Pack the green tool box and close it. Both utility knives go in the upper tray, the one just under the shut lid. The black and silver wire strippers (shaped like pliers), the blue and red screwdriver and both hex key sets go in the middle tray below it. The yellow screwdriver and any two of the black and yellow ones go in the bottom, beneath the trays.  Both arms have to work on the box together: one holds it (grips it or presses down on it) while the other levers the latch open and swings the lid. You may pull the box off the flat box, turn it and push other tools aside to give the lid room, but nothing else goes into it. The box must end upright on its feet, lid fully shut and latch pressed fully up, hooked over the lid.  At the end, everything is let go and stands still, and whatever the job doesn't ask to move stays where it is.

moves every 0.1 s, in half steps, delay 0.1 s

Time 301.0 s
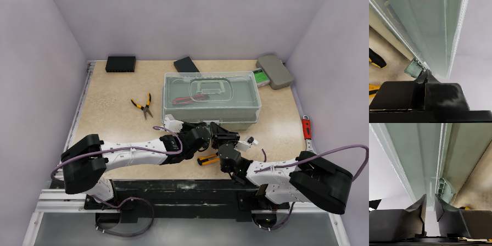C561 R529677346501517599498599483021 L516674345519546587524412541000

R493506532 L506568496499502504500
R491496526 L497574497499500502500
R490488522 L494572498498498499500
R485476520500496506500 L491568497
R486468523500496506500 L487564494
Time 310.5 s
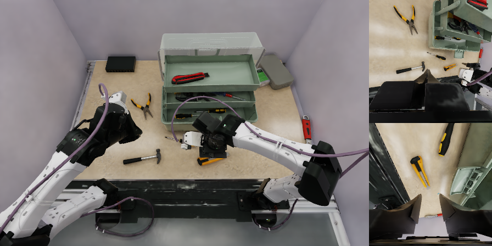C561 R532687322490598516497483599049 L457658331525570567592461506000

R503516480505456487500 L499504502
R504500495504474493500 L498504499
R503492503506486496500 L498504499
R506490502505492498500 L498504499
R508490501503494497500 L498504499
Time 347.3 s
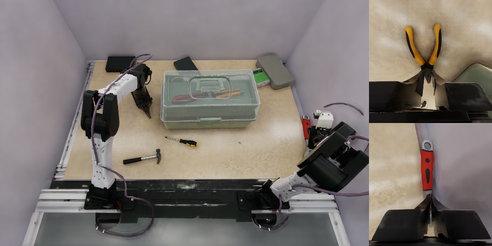C561 R645704340530571563595477481000 L447709386491598520590500543023

R489518488494500506500
R489518488494500506500
R489518488494500506500
R489518488494500506500
R489518488494500506500
R489518488494500506500
R489518488494500506500
R489518488494500506500
R489502494496500505540 L501470496
R491484501497500501540 L501438492
R488480511498500506539 L487426489498524499490
R500500500500500500510 L500500500500500500490
R500500500500500500506 L500500500500500500490
L504500506503494499490
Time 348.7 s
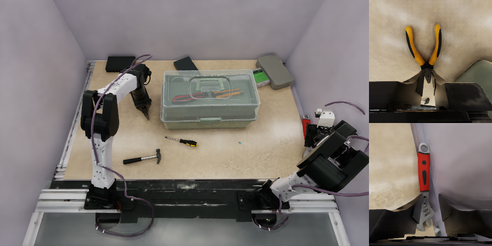C561 R647703340534570563594474479044 L446709384491598517592502540023

R501498496 L504496501
R503498497 L504496501
L504496501
L502496501
R501500496 L502496501
R501498496 L502496501
L502496501
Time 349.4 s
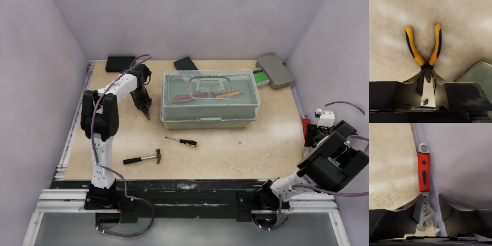C561 R647703341534570563594474479044 L446709384491598517591502541023

L502496501
R501500496 L502496501
R501498496 L502496501
R501498496 L500496500
R501500496 L500496500
R497488497 L494472500
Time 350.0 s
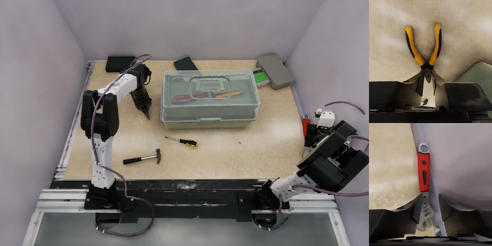C561 R647703341534570563594474479044 L446709384491598517591502542023

R491478497 L489448501
R486476504499500502500 L480444504504524501490
R482474511497502508500 L472446507508546501490
R482480521496502511500 L462456506509568499490
R491480531497504514500 L458456505511580498490
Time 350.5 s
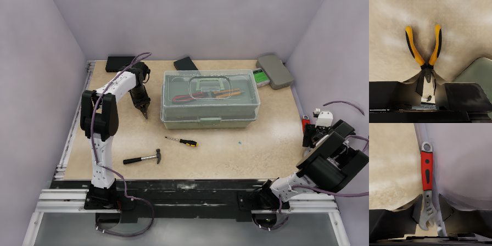C561 R644704340531573561595477479045 L444706383491599514594504533023

R507480534502504507500 L464462507514574496490
R513490530 L471470511516566497490
R514498522 L485486518516546495490
R517496525505502498500 L495502521516532495490
R522494529506500494500 L499508521516520495490
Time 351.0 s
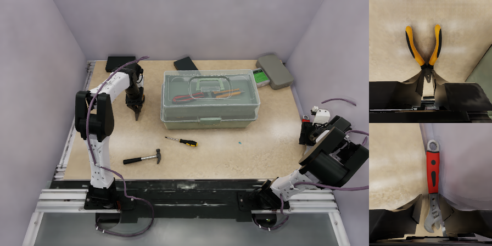C561 R642707343526577558596484478045 L438707382497599515600503500023

R524494534509500492500 L500510519516512495490
R519494530507498492500 L500502519514510496490
R514494522504498493500 L499494516512508496490
R508494513 L497492514511506498490
R506496508 L497492514511506498490
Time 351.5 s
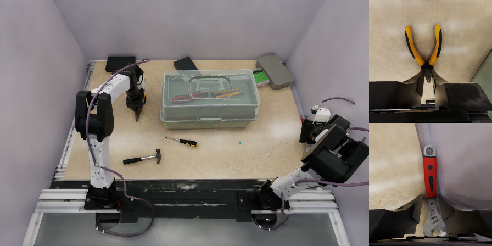C561 R644707346529575560596482477045 L438709383498598517600503496023

R506494508 L497492514511506498490
R506496508 L498492512510506497490
R504496508 L498492512510504497490
R504496506 L498492512508502496490
R505496504 L499492508507502498490
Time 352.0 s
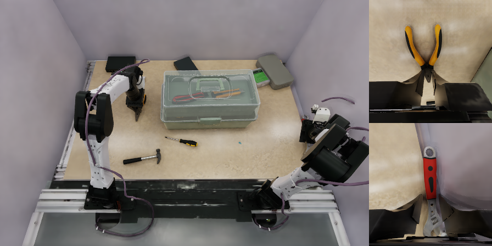C561 R644707346529574560596482477045 L438709384499598520600502494023

R503496503 L500492506
R503496503 L501494503
R503496503 L502494501
R505496504 L501494498
R503496503 L501494496
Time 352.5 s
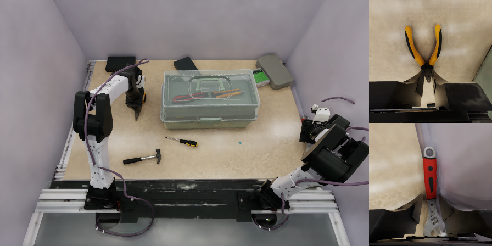C561 R644707346529574560596482477045 L438709385500597522600502493023

R503496503 L501494496
R501496503 L501494498
R501496503 L501494496
R502496501 L501494498
R502496501 L501494498
R502496501 L501496496
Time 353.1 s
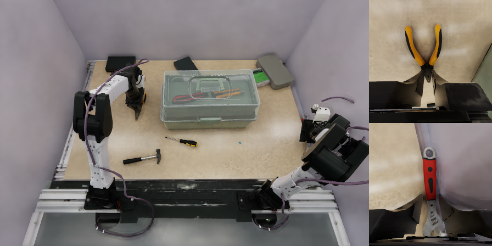C561 R644707347529574560596481477045 L438709385500597523600502493023

L501498498
R502496501 L501500498
hold
R502496501
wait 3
L501502503
R502498501 L501504503
R502498501502500501460 L501504503500500500534
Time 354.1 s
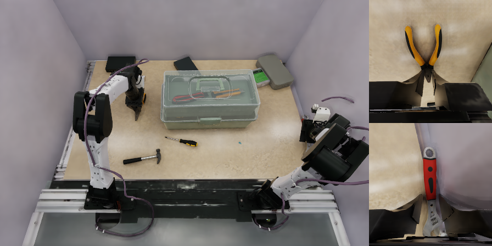C561 R644707347529575560596482477045 L438709385500598522600502493023

R502498501502500501460 L501502503500500500534
R502498501502500501468 L501502503500500500531
R501498503502500501470
R501498503502500501470 L499504502
R501498503502500501470 L500504500
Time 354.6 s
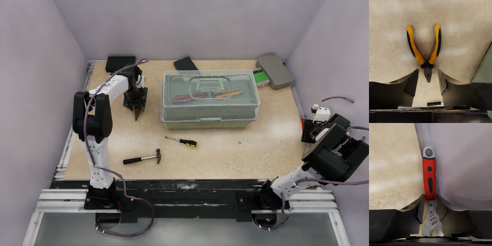C561 R644707347529575560596481478031 L438708385500598522600502493056

L500504500
L500504500
L500504500
L500504500
L499504502
L500504500
L500504500
L500504500
L500504500
L500504500
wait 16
R494490500 L501470498
R489478501 L500438494
R472470501501496498490 L495404465504502499500
R457462502501492498490 L489380435511504498500
R437454506501484498490 L480370385519508494500
R425450508503478497490 L474368354526512492500
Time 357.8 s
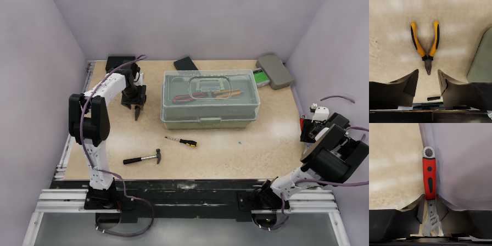C561 R641706347526576560596483480031 L438699380501597524600501493056

R420460504501460496490 L469382343530516493500
R418472499499444497490 L469394350534518493500
R411484499498422495490 L471404357534520495500
R401488500498406495490 L472412353532520498500
R393486510500394494490 L476422356527520501500
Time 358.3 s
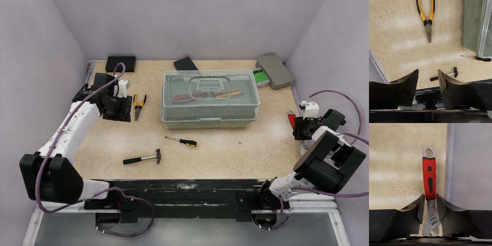C561 R629701349509576565598484506031 L432675351508589545599498486056

R389480521504388493490 L477434357521520501500
R396478532506390494490 L480456379512518502500
R402488534508394496490 L484476399504516501500
R414508521503414499490 L495500435495512502500
R423522507501434503490 L501514460491510501500
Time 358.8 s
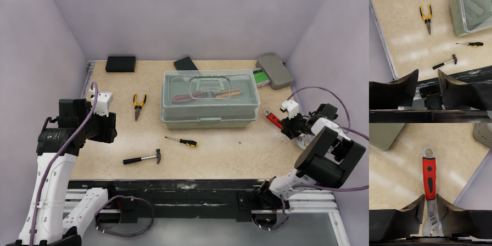C561 R614700355473576559577480561031 L427659329511578562598502479056

R443528499501458504490 L505518480491508501500
R460528501502474505490 L502514488493506502500
R472524501502484505490 L503512491496506501500
R477524500503488503490 L503512492496506501500
R476516496502490505490 L503510492
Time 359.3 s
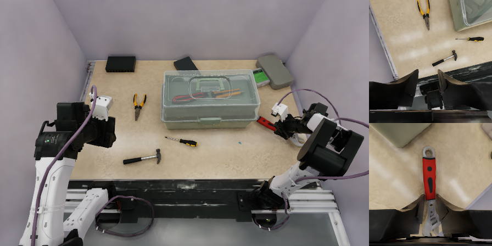C561 R609706356462577552563481575031 L427660326513580559597502476056

R475512493502492505490 L501506496
R472508490500492506490
R472508488500492506490
R471508486499492508490
R471508486499492508490
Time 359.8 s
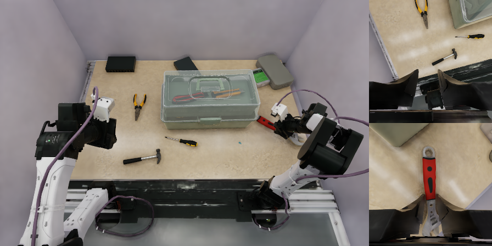C561 R609706357462576553563479575031 L428661326514581558597502474056

R475508487497494508490
R481504489499496504490
R490502492
R492502491
R495502490
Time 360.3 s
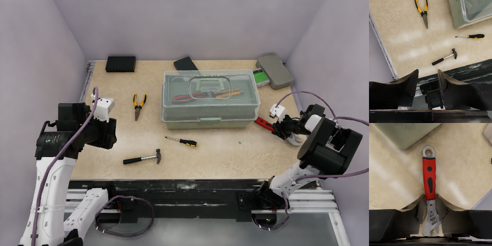C561 R606707357459575552561479577031 L428661326514581558597502474056

R495502490
R495502490
R496502492
R498502493
R499502496
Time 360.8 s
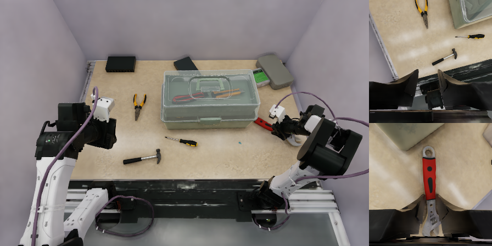C561 R606707356459574553560479577031 L428661326514581558597502474056

R499502496
R499502496
R501502496
hold
R501500498497500501516
R503500499498500499516
R503500499498500499515
R504500501
R505500504
R505500504
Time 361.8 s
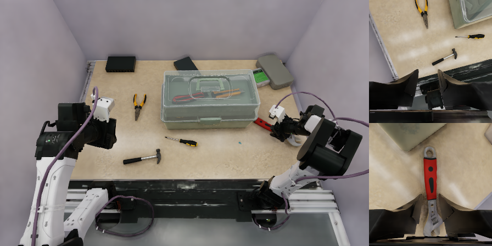C561 R605707356458575552560481577045 L428661326514581558597502474056

R506500502
R513474494
R520448484
R516414467497512497500
R508386452495522496500
R477374425486546497500
R452374407474566502500
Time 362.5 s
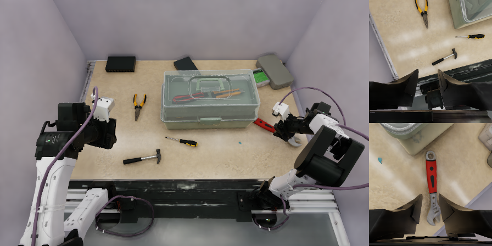C561 R604695351460576551564483575045 L428661326514581558597502474056

R431382394471584509500
R417396385473594518500
R426414388479598524500
R438424396483600526500
R457440422488586521500
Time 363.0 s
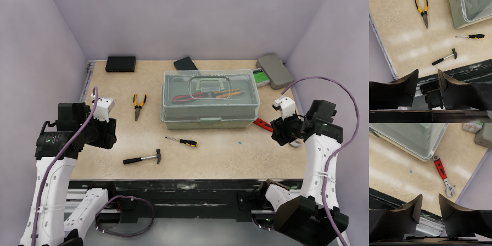C561 R589670332482579558590489543045 L428661326514581558597502474056

R471448443492574516500
R493470470494554511500
R508486490496538507500
R516492503499524502500
R517490512503514499500
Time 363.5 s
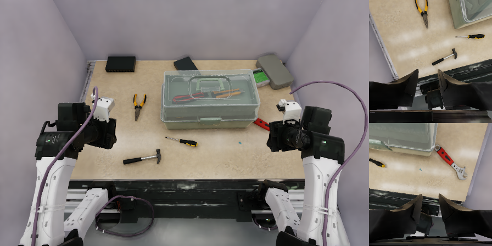C561 R582663321493582557599500512045 L428661326514581558597502474056

R516488516506510496500
R516488520506508496500
R514488520508506494500
R511490518508502496500
R507492515508502496500
